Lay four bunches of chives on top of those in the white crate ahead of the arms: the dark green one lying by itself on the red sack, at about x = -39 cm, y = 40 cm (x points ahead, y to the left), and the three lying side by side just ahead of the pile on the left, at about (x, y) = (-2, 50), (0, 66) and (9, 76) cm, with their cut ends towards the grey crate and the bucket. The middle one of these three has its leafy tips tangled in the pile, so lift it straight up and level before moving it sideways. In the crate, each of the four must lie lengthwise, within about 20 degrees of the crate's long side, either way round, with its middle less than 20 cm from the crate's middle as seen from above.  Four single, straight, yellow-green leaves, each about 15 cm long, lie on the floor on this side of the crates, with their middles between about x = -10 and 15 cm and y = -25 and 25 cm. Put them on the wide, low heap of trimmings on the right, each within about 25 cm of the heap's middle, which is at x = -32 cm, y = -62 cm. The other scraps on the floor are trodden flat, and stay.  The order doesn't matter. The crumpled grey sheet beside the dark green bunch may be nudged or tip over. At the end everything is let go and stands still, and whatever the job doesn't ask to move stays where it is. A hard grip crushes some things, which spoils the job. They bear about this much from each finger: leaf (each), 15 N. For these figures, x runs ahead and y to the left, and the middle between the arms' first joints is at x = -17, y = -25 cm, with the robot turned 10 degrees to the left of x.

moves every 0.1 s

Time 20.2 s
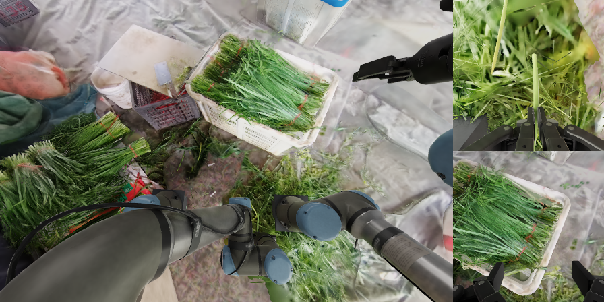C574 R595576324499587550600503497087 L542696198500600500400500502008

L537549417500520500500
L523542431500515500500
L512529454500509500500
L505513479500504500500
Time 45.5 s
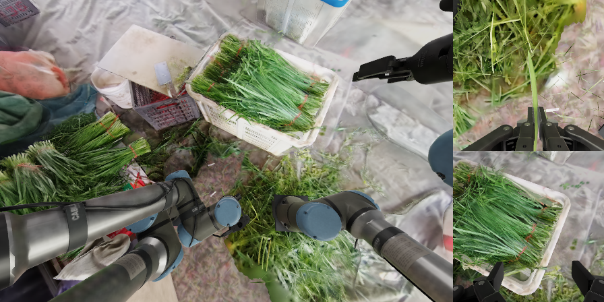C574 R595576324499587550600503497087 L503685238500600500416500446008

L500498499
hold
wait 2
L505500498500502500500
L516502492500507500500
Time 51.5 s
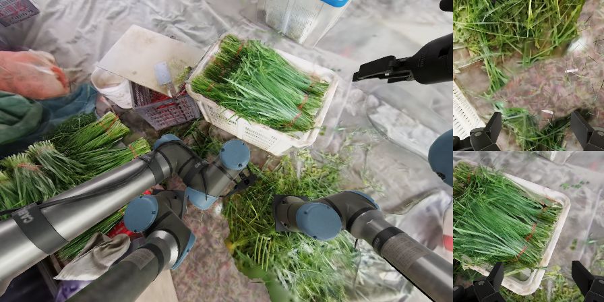C574 R595576324499587550600503497087 L506661278500600500419500441087

L460507588500477500500
L449509587500477500500
L438510585500476500500
L428510579500477500500
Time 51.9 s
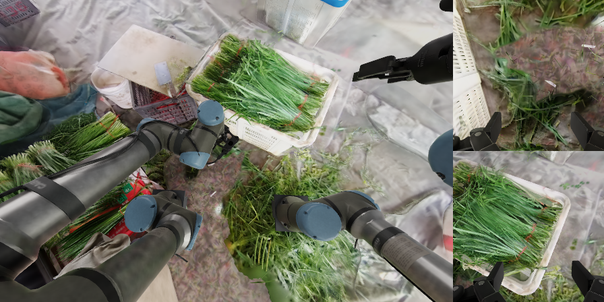C574 R595576324499587550600503497087 L486665309500600500440500420087

L417510574500476500500
L408511566500476500500
L400512557500475500500
L395512547500476500500
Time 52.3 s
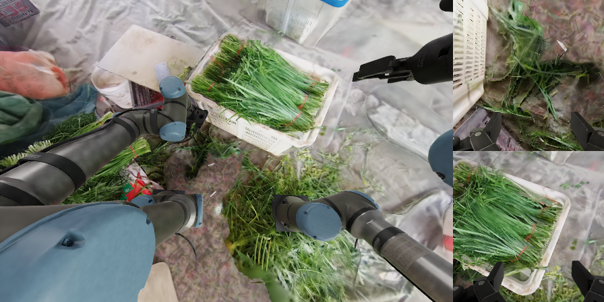C574 R595576324499587550600503497087 L452669331500600500467500406087

L390512535500476500500
L387513524500476500500
L386514512501477500500
L387514502501478500500
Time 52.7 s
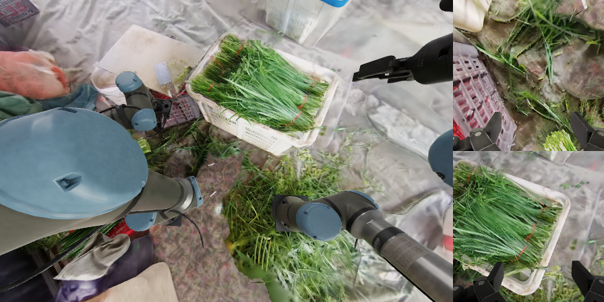C574 R595576324499587550600503497087 L412674338500600500496500400087

L389513491500478500500
L394513481500479500500
L400513472500480500500
L408513466500481500500
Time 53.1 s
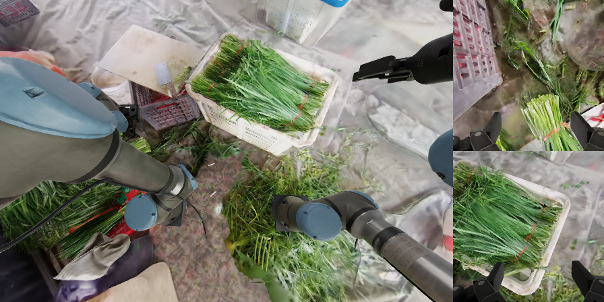C574 R595576324499587550600503497087 L374678330500600500522500402087

L416512462500482500500
L424511459500483500500
L433510457500485500500
L442509459500487500500
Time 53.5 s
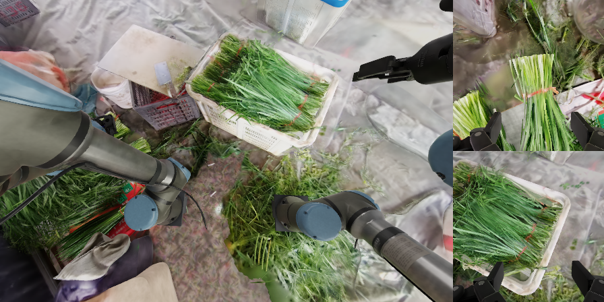C574 R595576324499587550600503497087 L348682315500600500541500409087

L451509461500489500500
L460507466500490500500
L469506471500492500500
L478504479500494500500
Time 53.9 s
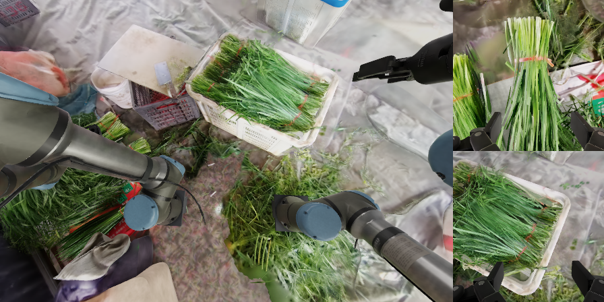C574 R595576324499587550600503497087 L335685302500600500552500415087

L487503487500497500500
L493501494
L497500498
hold
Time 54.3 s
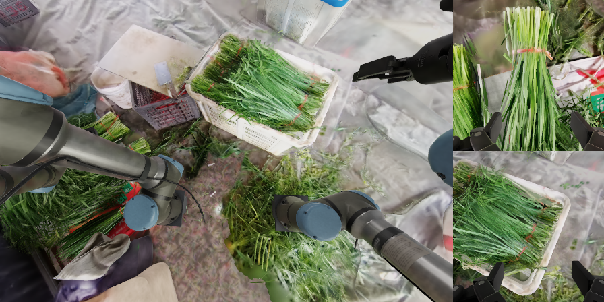C574 R595576324499587550600503497087 L332685300500600500553500415087

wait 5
L498509501
L495531503
L492559504500501500500
L495580503
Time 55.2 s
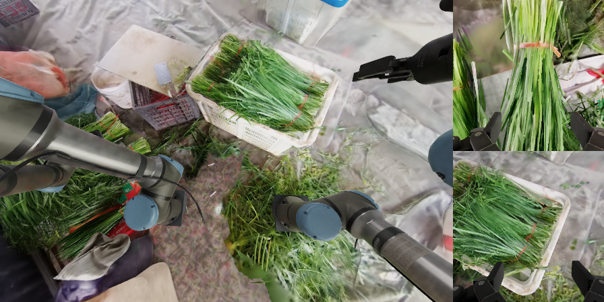C574 R595576324499587550600503497087 L330699301500600500553500415087

L501587501500502500500
L507578499
L509554498
L506525499
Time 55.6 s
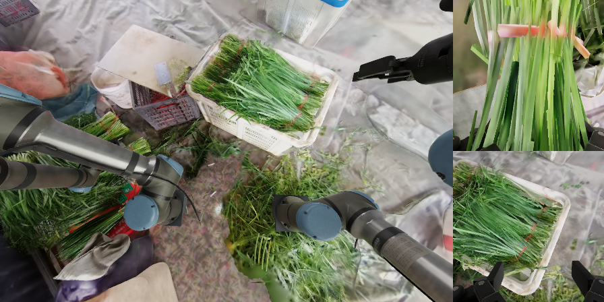C574 R595576324499587550600503497087 L331723301500600500552500415087

L503507500
hold
hold
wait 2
L500498500500501500460
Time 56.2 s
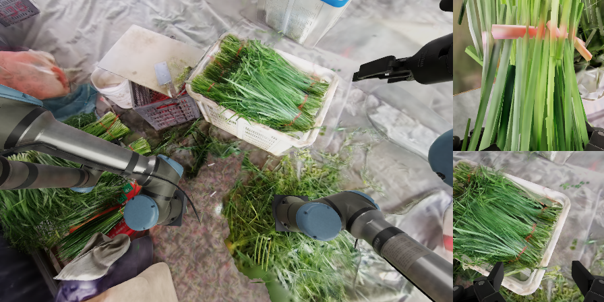C574 R595576324499587550600503497087 L332724301500600500552500415087

L500497500500501500460
L500496500500501500460
L501495500500500500460
L501495500500500500460
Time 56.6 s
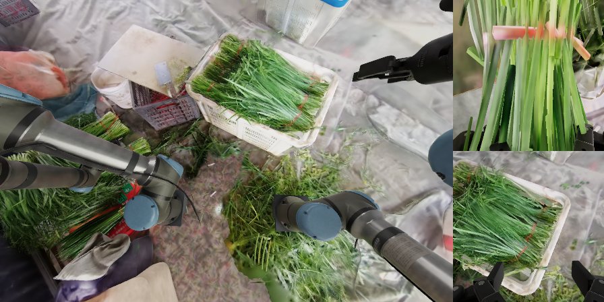C574 R595576324499587550600503497087 L332723301500600500551500414068

L500494500500500500460
L500495500500500500460
L500495500
L500482500
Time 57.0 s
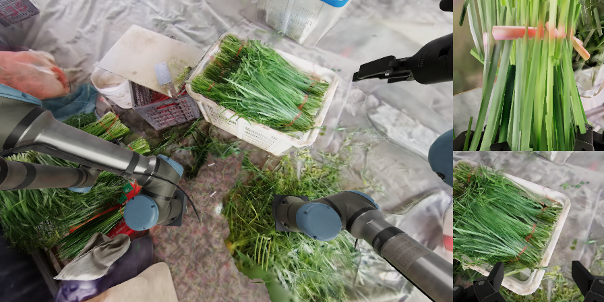C574 R595576324499587550600503497087 L332721301500600500551500414068

L500468500
L500448500
L501440500
L506435502500502500490
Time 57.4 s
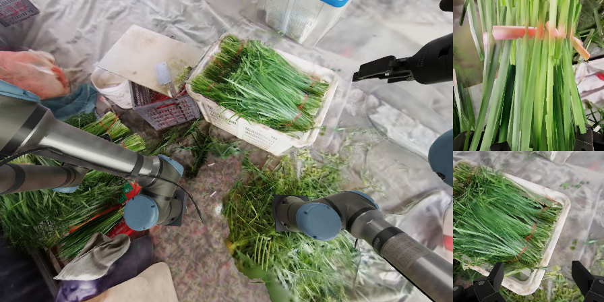C574 R595576324499587550600503497087 L332704301500600500551500414067

L511437505
L523442510500504500490
L532445513501505501490
L538448514501506501490
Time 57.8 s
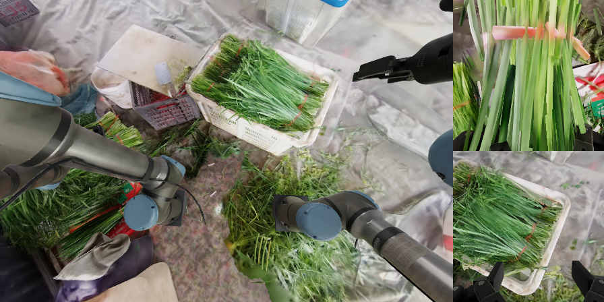C574 R595576324499587550600503497087 L341683304500600500547500412067

L539448513500506500490
L538449514500506500490
L538449514500506500490
L536448516500506501490
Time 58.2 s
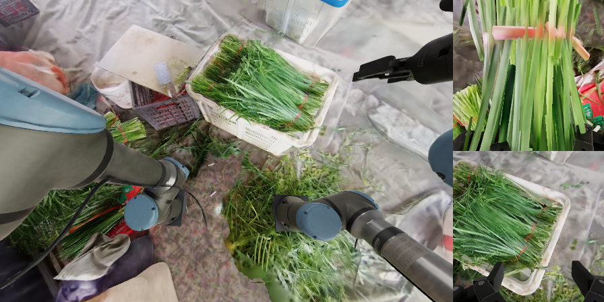C574 R595576324499587550600503497087 L354665310500600500540500408067

L536447517500506500490
L532451517500506501490
L528456516500505500490
L516475510
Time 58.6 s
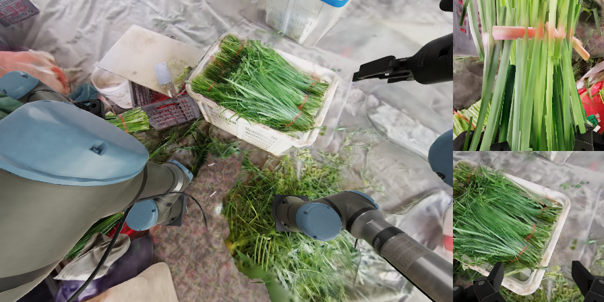C574 R595576324499587550600503497087 L366649316500600500533500406067

L506489504
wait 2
L500498503
L502493515501502501490
L505485533501504501490
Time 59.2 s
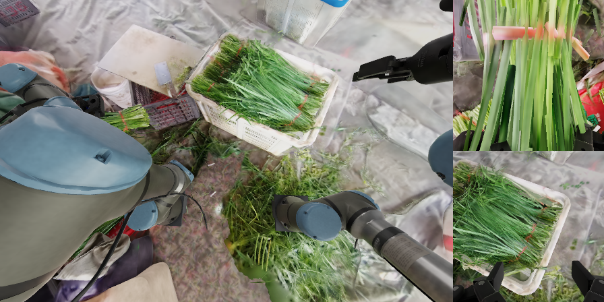C574 R595576324499587550600503497087 L367646319500600501532501405067

L511478552501507502490
L519473569501509501490
L532469583502511502490
L547466595502513501490
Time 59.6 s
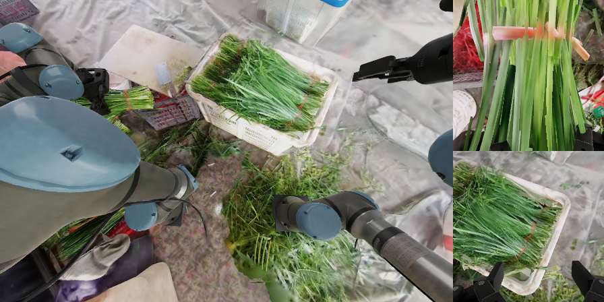C574 R595576324499587550600503497087 L374636345498600503521503402067

L566464603503514502490
L585463608503515501490
L607465605504515501490
L576478567502510500490
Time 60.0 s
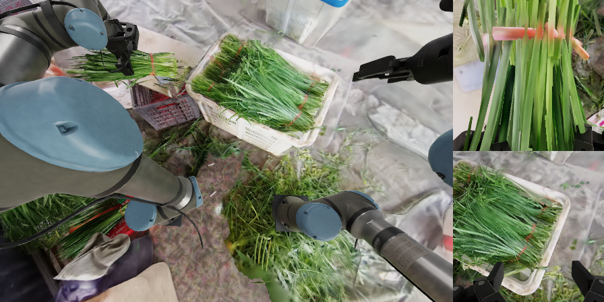C574 R595576324499587550600503497087 L404623382497600507503507400067

L590480559502511500490
L612479558502512500490
L602481552503511500490
L609485539502510500490
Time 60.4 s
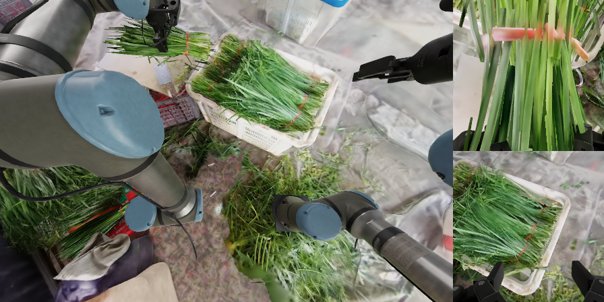C574 R595576324499587550600503497087 L438617402498599510490510401067

L626485530502511499490
L617484528503511499490
L614490512502510499490
L624490502502510499490
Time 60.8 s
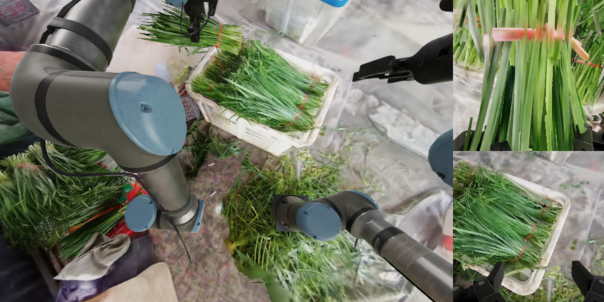C574 R595576324499587550600503497087 L480612410501599513477513404067

L613490501502509499490
L601494490502508499490
L603495481502509499490
L634492471502511498490
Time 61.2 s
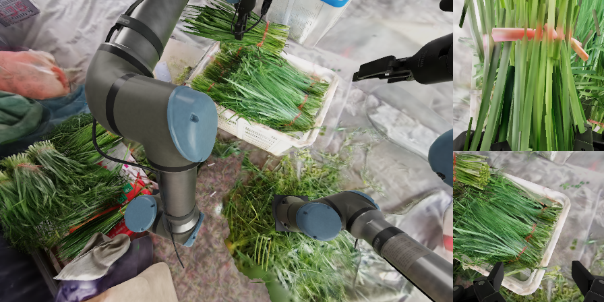C574 R595576324499587550600503497087 L523609407504599515466516407067

L607496469501509498490
L578497473501506498490
L548499481501504499490
L521499491
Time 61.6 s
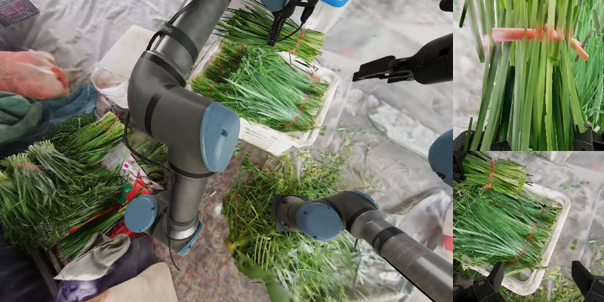C574 R595576324499587550600503497087 L549608399507598516459518410067

L505500498
hold
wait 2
L501510501
L502534503
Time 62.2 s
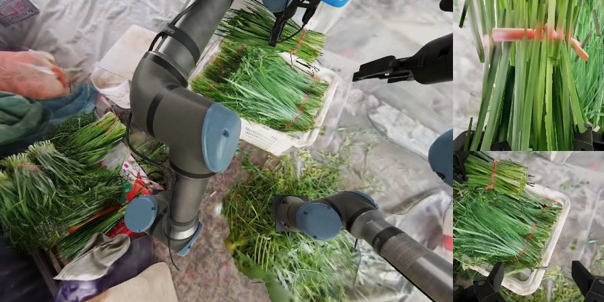C574 R595576324499587550600503497087 L550610399507598516459518411067

L502564504
L501582501
L499580497
L498557496
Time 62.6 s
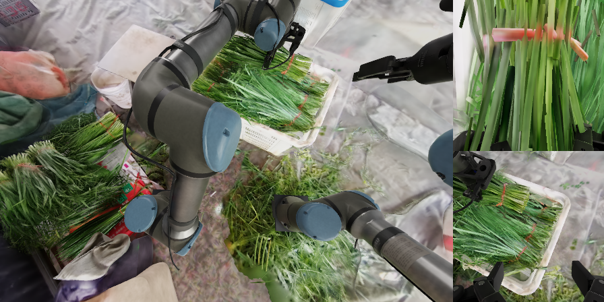C574 R595576324499587550600503497087 L550636399507598516459518411067

L498528497
L500507499
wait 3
L500501500
L500502500
L500503500
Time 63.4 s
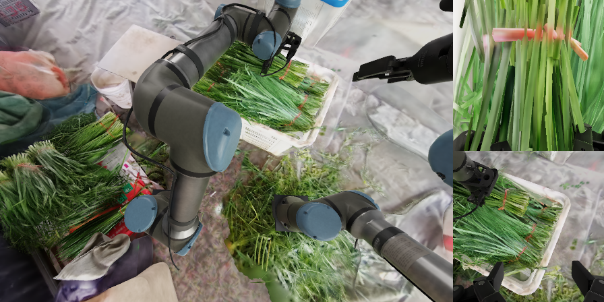C574 R595576324499587550600503497087 L550641399507598516459518411067

L500503499
L500503499
L500503500
L500503500
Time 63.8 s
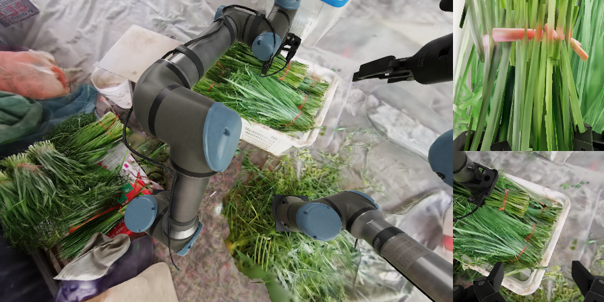C574 R595576324499587550600503497087 L550642399507598516459518411067

L500503500
L500503500
L500503500
L500504500
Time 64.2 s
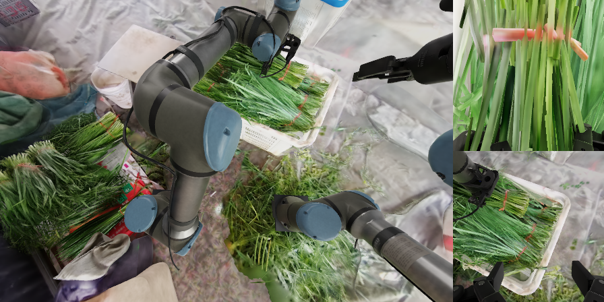C574 R595576324499587550600503497087 L550642399507598516459518411067

L500503499
L500503500
L500503500
L500503500
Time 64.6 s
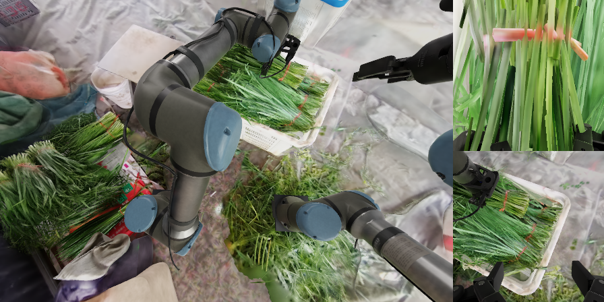C574 R595576324499587550600503497087 L550643399507598516459518411067

L500503500
L500503499
L500503499
L500504499
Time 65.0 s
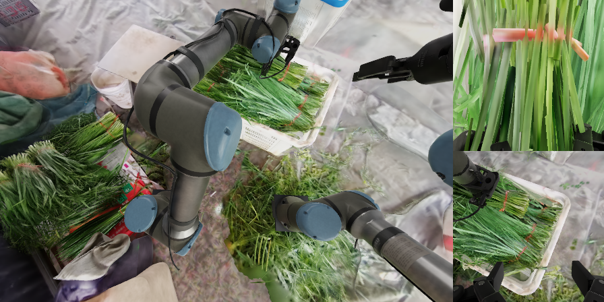C574 R595576324499587550600503497087 L550644399507598516459518411067

L500503500
L500504500
L500504499
L500500500
hold
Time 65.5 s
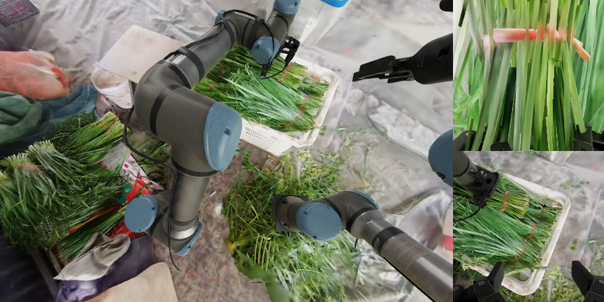C574 R595576324499587550600503497087 L550644399507598517459518411067

hold
hold
L500500500500500500514
L500500500500500500514
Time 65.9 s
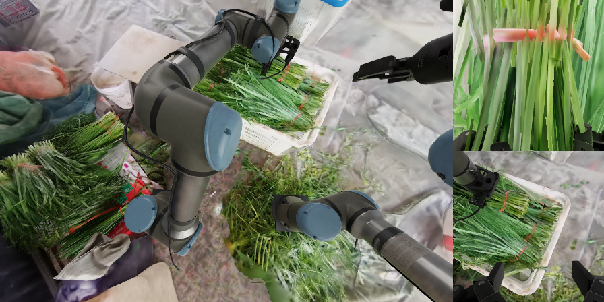C574 R595576324499587550600503497087 L550644399507598516459518411069

L500500500500500500514
L500500500500500500509
L500489498
L499478497
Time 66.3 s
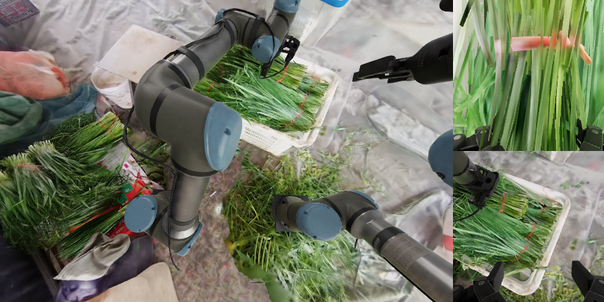C574 R595576324499587550600503497087 L550643399507598516459518410080

L497460494
L496450492
L490448484498499501507
L485452479495498502507
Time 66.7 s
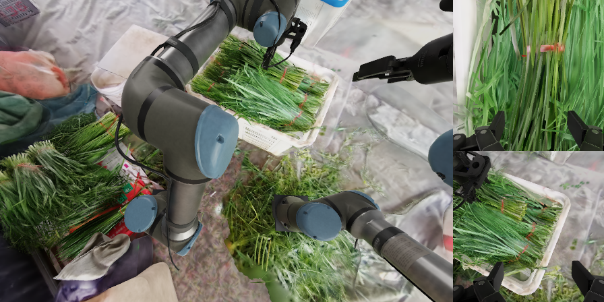C574 R595576324499587550600503497087 L548627395506599515459516410084

L479457472492497503507
L476459469490497504500
L477465470491497504500
L480469474492497504500
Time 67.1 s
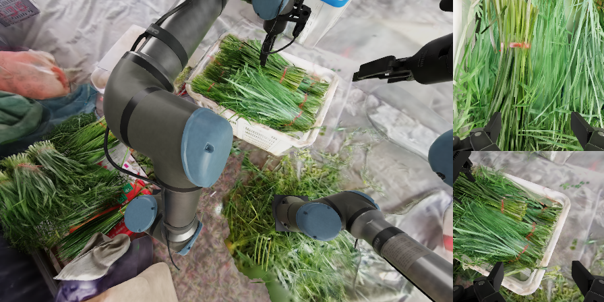C574 R595576324499587550600503497087 L540613384501600503462504408087

L489482486496498502500
L495491494
hold
hold
L496500502
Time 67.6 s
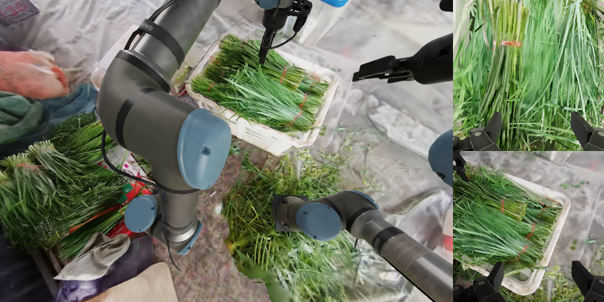C574 R595576324499587550600503497087 L538610382500600501463501407087

L486502508
L470505517500498501500
L452507527500496502500
L435510534500495502500
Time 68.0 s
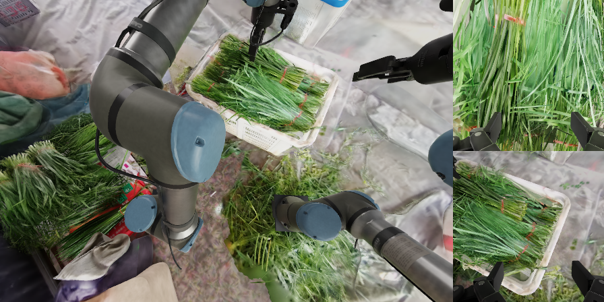C574 R595576324499587550600503497087 L526612388499600501466500406087

L418513539499494502500
L402515539499493503500
L386517539499491504500
L371519534499491504500
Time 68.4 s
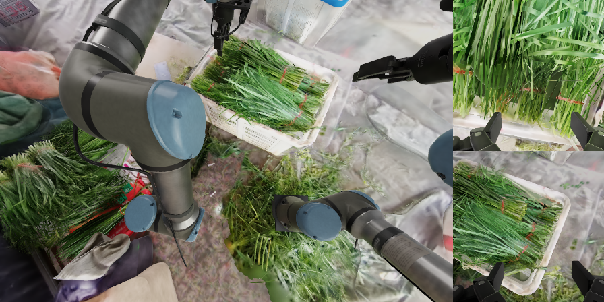C574 R595576324499587550600503497087 L490617402495600499475498403087

L358521527498490503500
L346523515498490503500
L400515506499493502500
L394516497498493503500
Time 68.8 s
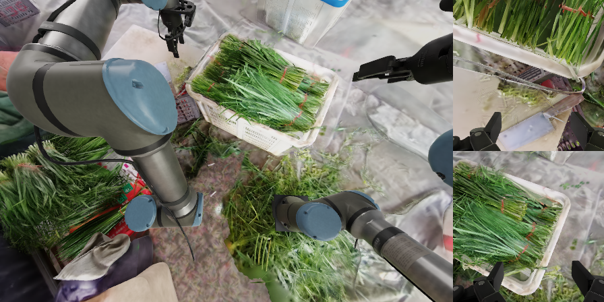C574 R595576324499587550600503497087 L443624406492600496486495401087

L378519486497491503500
L389517486497492503500
L390517475497492502500
L378519461496491502500
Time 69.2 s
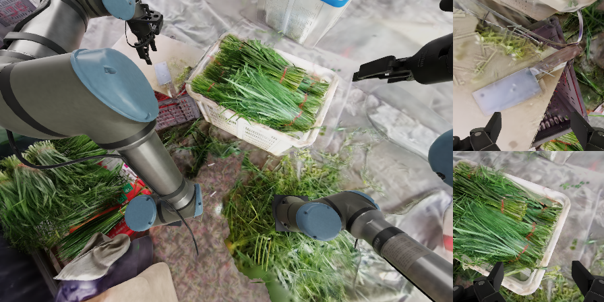C574 R595576324499587550600503497087 L403631399489599492496491400087

L391518463497492501500
L395517452497491501500
L388520435496490501500
L399518440496491501500
